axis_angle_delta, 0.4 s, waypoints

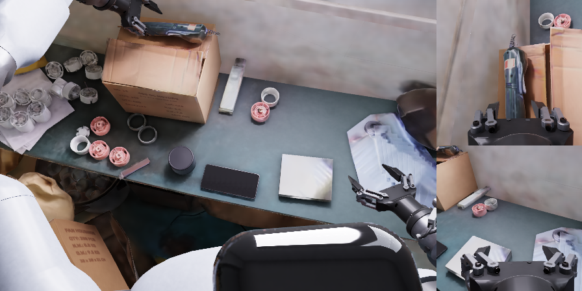R 296 -332 194, 80 20 -57, 25 -97 0, 90. L 722 149 262, 25 -52 -82, -90 19 -39, 57. Camera 57 41 989, 39 -3 -92, -8 -100 0

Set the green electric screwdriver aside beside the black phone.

left position: 1.1 -1.7 -4.0; rotation: 0.63 -0.51 0.59 0.4; gripper: 5.6
